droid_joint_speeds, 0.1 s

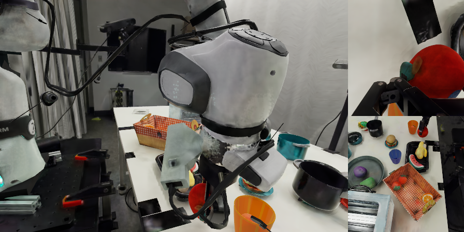R joints -37 25 5 -135 36 151 -42, 417 -215 59, 9 30 -95, 38 87 31, 70. Camera 216 -486 349, 36 89 -27, 93 -36 5

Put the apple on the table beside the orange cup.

[-0.01, 0.13, 0.02, 0.05, 0.05, 0.08, -0.06, 0.66]
